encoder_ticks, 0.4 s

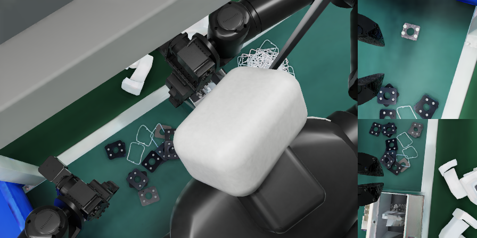R joints -80 -44 92 -129 -161 10 -81, 290 -51 196, 1 8 -100, 11 -99 -8, 11. L joints -75 86 -114 -140 140 9 65, 202 264 87, -1 -1 -100, 27 -96 0, 51. Camera 73 110 1128, 19 -13 -97, -57 -82 0
1139,1549,3099,582,218,2165,1131,11,1189,3021,751,461,3641,2152,2784,51

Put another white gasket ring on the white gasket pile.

1122,1671,3161,615,225,2044,1141,11,1189,3021,751,461,3641,2152,2784,51
